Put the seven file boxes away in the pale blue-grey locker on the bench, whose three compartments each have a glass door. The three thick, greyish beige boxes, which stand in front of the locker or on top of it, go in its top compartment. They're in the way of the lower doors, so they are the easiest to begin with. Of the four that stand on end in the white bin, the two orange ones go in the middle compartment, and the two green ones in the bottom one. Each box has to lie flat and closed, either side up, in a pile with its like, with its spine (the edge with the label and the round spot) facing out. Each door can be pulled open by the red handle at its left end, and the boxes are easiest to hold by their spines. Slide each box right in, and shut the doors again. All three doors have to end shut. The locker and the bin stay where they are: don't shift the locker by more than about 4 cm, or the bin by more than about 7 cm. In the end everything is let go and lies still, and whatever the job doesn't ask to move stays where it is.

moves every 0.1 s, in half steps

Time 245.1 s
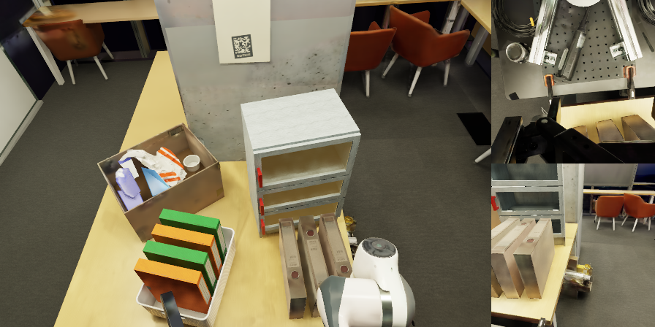C548 R558750313499597476401502513089e549677210

R483490528508496501460
R467482559516494500460
R440468600528488501460
R420456632534486502466
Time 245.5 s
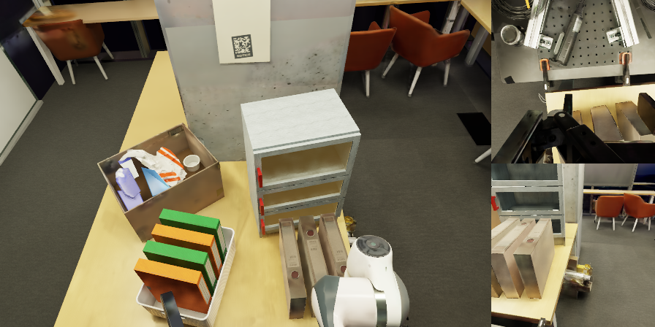C548 R554748321500599486400501509062e549676211

R406448650538484504476
R401446657540484505486
R400444661540486505495
R400446661540486505500
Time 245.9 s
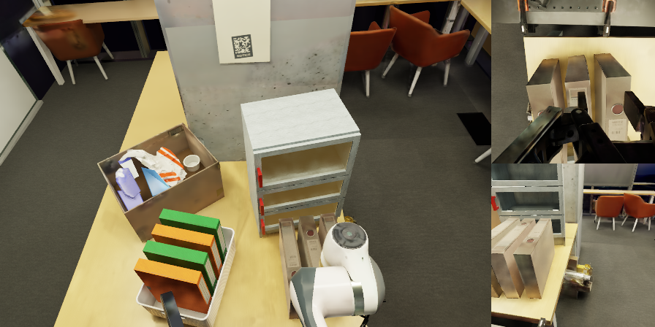C548 R541740343500600508400500500042e549674218

R400446661539488507500
R398446661539488507500
R398446661539488507500
R396448663539488507500
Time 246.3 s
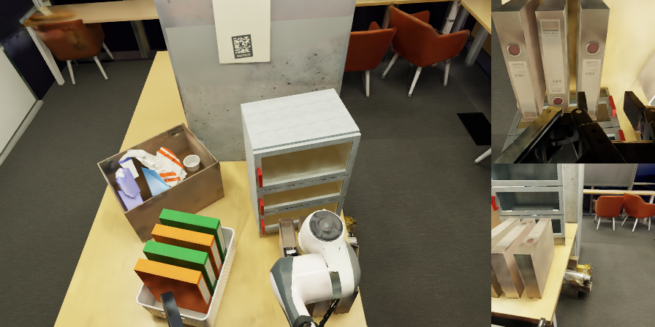C548 R527733366497595530400499492042e549671228

R398450665539488507500
R402454666538490506500
R407458670538490504500
R411464675536492502500
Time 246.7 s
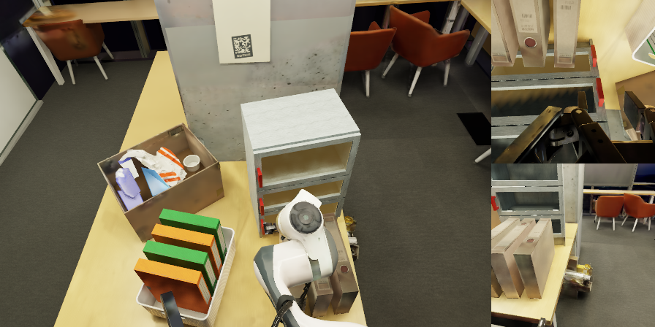C548 R513726389492587548401499486042e548669241

R420474668532494502500
R428482663526496503500
R448490633518496502500
R465494609512498501500
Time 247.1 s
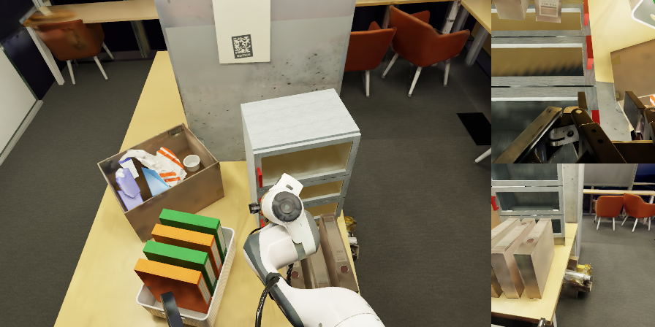C548 R503726409490581558402500482042e547670257

R481492572508500501500
R491486545506502501500
R495484526
R498482514
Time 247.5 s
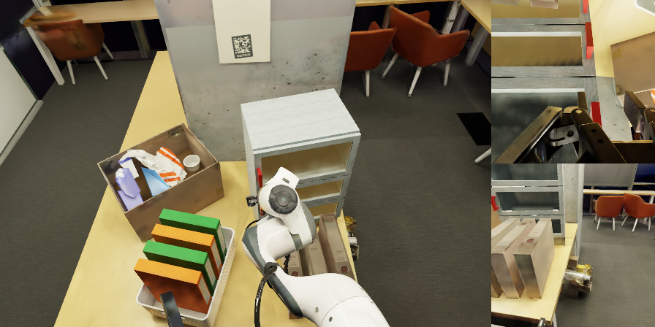C548 R501726415489580560402500482042e546671264

R499486510
R501488510
R501492508
R501496506
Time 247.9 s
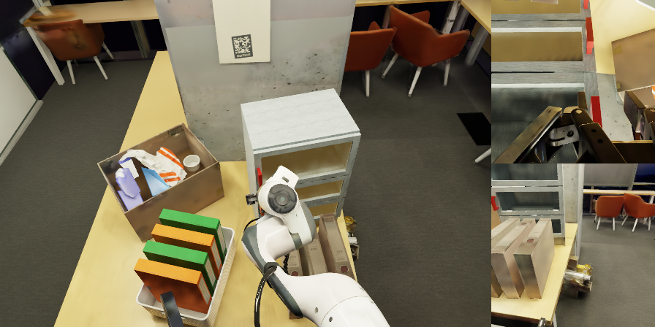C548 R501724415490579561402500483042e546671264

R502500504
hold
hold
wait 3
R493502525
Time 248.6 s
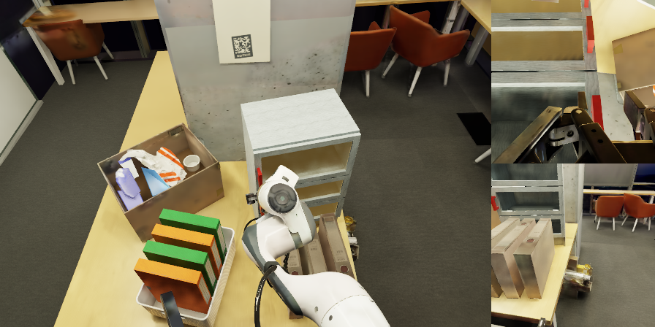C548 R501724416490579561401500483042e546671265

R488504551
R484508571
R482514580
R483516577
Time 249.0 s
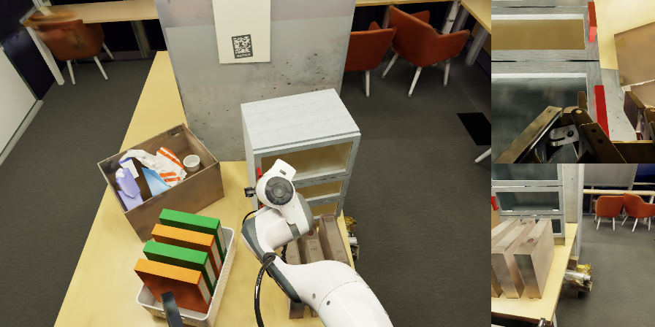C548 R500725425490578562401501483042e546674272

R484514569
R483512558
R484508548
R484506530
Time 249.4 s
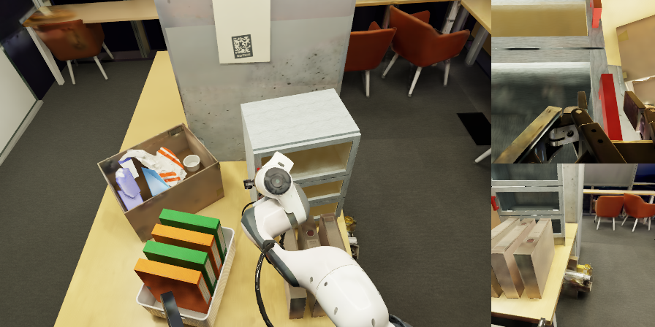C548 R499727434489577562401500483042e546677281

R488502513
R490500503496498500460
R492500497496498498460
R493500493494498497461
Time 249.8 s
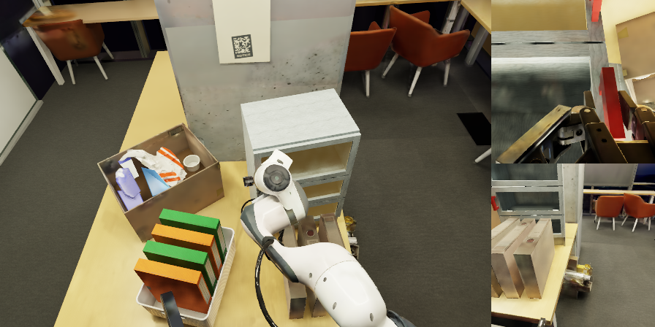C548 R498727436489577562402499483025e546678284

R493502491494498497471
R499504474488494497480
R511504459485490494487
R521504428475478493487
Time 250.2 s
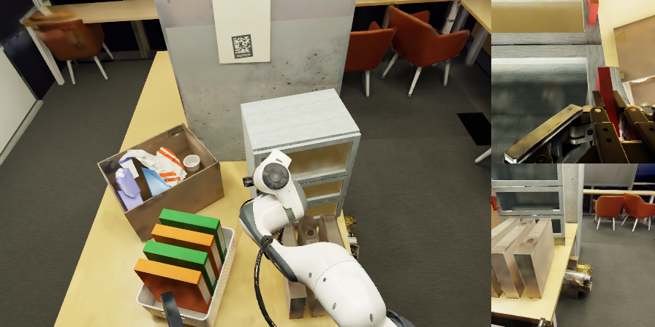C548 R497727435488578561402500482013e546678284

R532504397467468490487
R553504361459458487490
R570504337458450483490
R592504322466444484490
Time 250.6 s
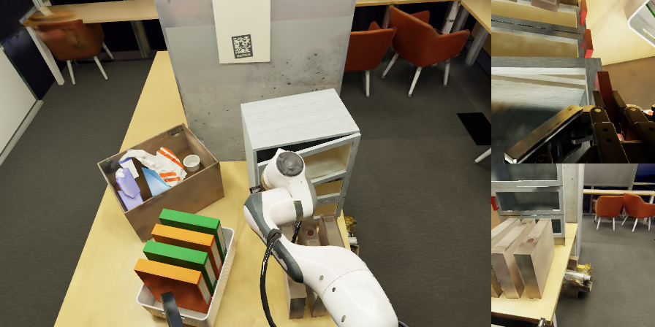C548 R503727419482590541408499462013e548675276

R608502315474440485490
R626502320485440488490
R640502325493440493490
R654500337498440496490
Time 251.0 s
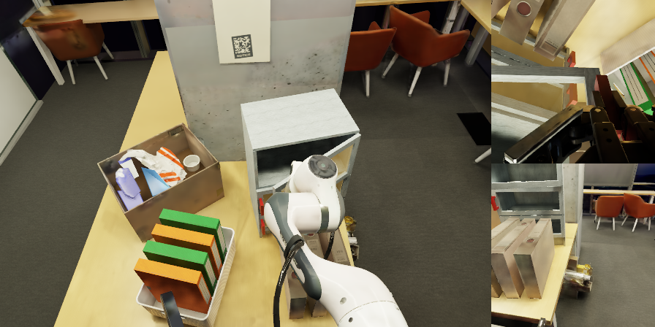C548 R517728396477594525424499436014e549670261

R665500348502440498490
R673500367504440500490
R677500384506440503490
R678500404507442505490
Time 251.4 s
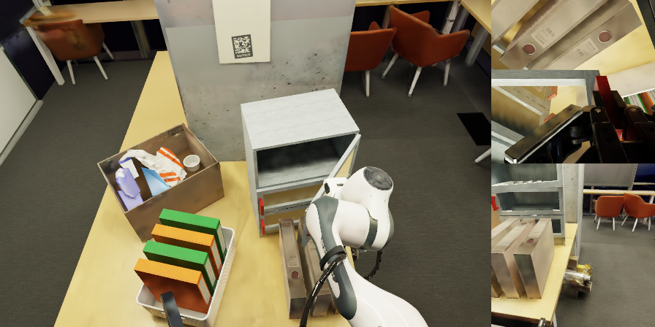C548 R542728376472595515448498415013e551669247

R679500420507442505490
R678500441507442505490
R677500454505442505490
R677500471504440504490
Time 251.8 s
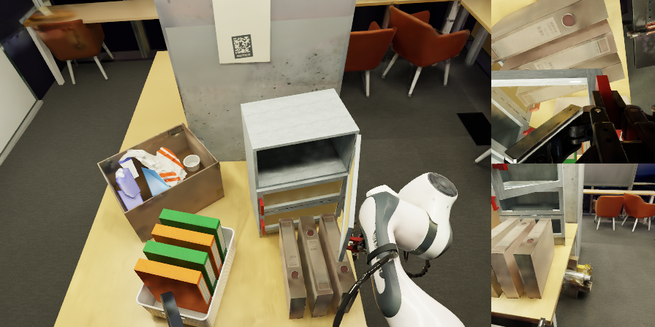C548 R569728367468594509474501404013e555669247

R677500481500438502490
R678500497498436502490
R680500507496436502490
R675500521496436502490
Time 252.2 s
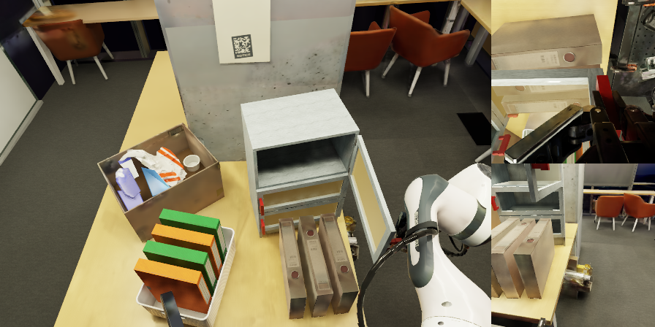C548 R596728366466594501502502400013e562671261

R670500530496438502490
R643500533496446502490
R617500534496454502490
R584500526496464502490
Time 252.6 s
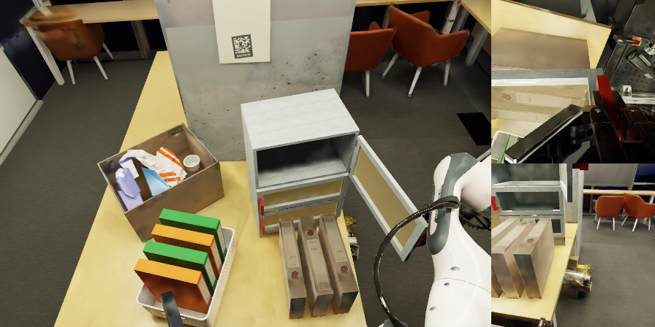C548 R616728371467594493525501403013e572679280

R560500519496472502490
R537498512496482502490
R520498504498488502490
R510496501500490502537
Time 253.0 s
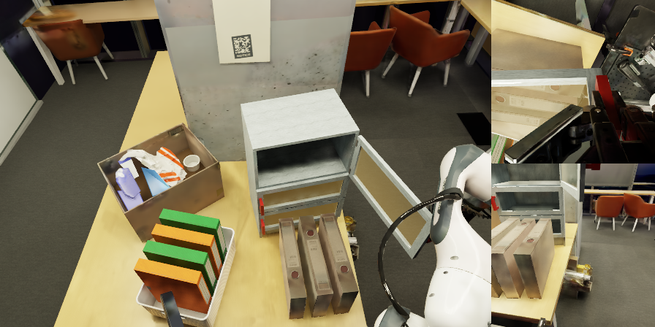C548 R621728373468594489532500405014e577685287

R504496498500492502537
R502496498500494502536
R500494498500494502526
R500494498502494502517
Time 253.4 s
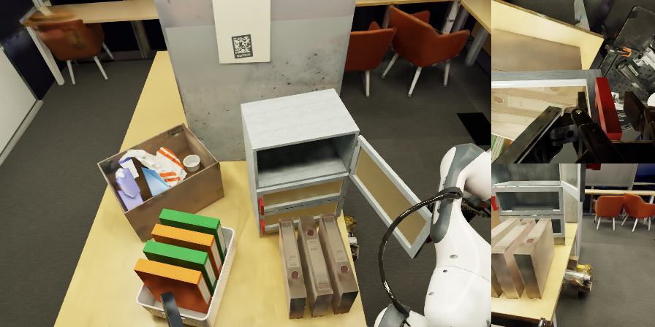C548 R622728373468594488533499405046e578686288

R500492498502494502508
R500494498
R498496500
hold
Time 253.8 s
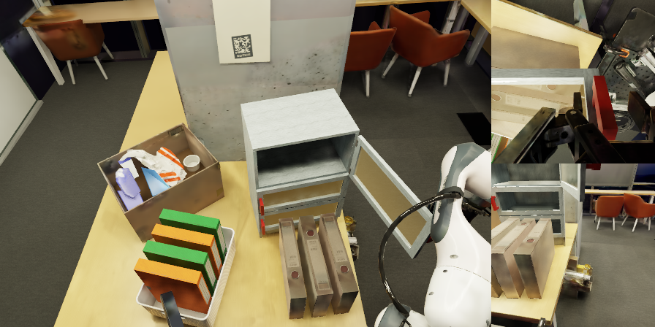C548 R622727372468594488535499406050e578686289

hold
hold
hold
hold
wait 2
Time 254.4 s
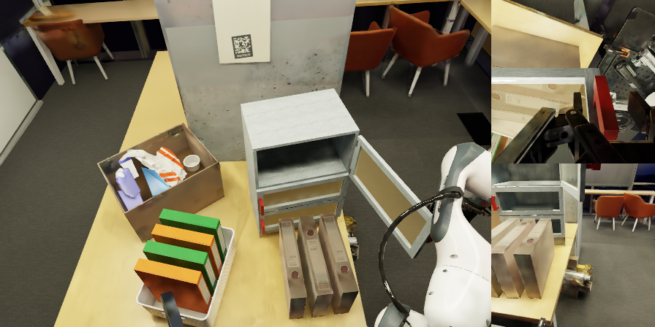C548 R622727372468594488535500406050e578686289

hold
hold
hold
R510488503
R519474506
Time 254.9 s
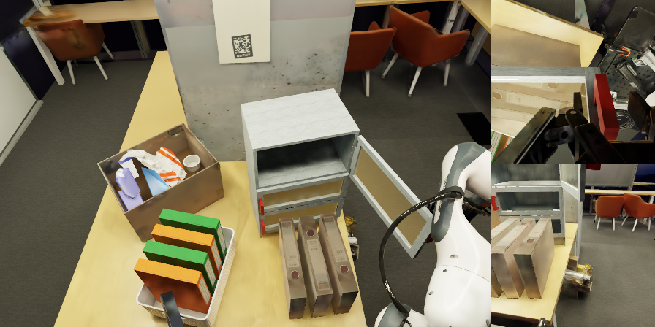C548 R622727372467594488535500406050e578687289

R533460510
R543452513502504498500
R536414506511518491531e551548526
R526380499518532486531
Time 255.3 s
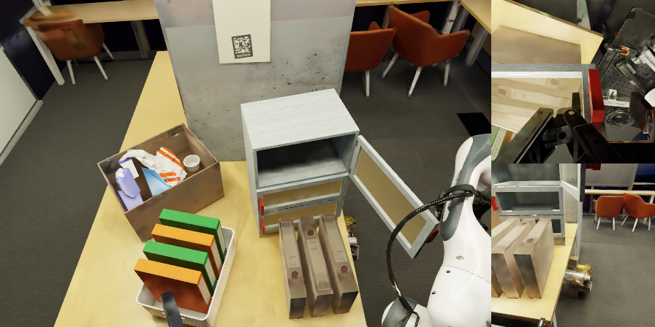C548 R626718373467594491532502405058e584692292

R486354486520548482528e459434435
R447340472520560484519
R398366474516570484510
R360402477512574485500
